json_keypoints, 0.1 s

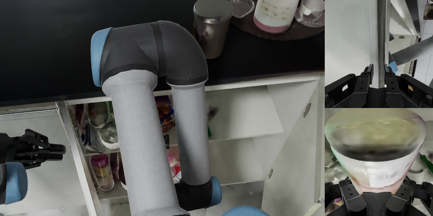R 466 -159 -258, 75 -22 -62, -28 -96 0, 71. L 346 87 -37, -5 -88 -48, 4 -48 88, 20. Camera -114 -32 696, 56 -17 -81, -29 -96 0
{"right": {"points": [375.7, -132.3, -183.2, 478.8, -115.2, -257.6, 453.4, -202.3, -257.6]}, "left": {"points": [352.1, 192.9, 20.1, 346.8, 78.0, -19.5, 345.4, 96.9, -54.3]}}

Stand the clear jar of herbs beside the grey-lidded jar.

{"right": {"points": [341.7, -119.7, -141.4, 438.1, -139.1, -214.8, 415.5, -184.6, -214.8]}, "left": {"points": [352.0, 192.8, 20.3, 346.8, 78.0, -19.5, 345.4, 96.9, -54.2]}}
